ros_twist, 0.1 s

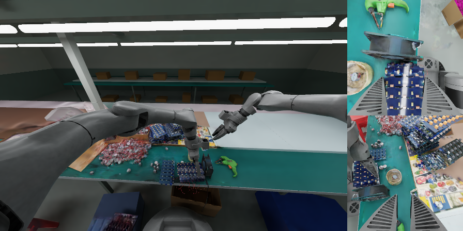R 565 -272 210, 11 46 -88, 97 -23 0, 32. L 406 -127 86, -21 -21 -96, -98 -4 22, 96. Base. Camera 48 24 726, 84 0 -54, 0 -100 -1

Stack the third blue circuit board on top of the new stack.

right_twist: {linear: {x: 0.000, y: 0.000, z: 0.000}, angular: {x: 0.00, y: 0.00, z: 0.00}}
right_gripper: {position: 0.032}
left_twist: {linear: {x: 0.003, y: -0.043, z: -0.079}, angular: {x: 0.00, y: 0.00, z: 0.00}}
left_gripper: {position: 0.089}
cmd_vel: {linear: {x: 0.000, y: 0.000}, angular: {z: 0.00}}
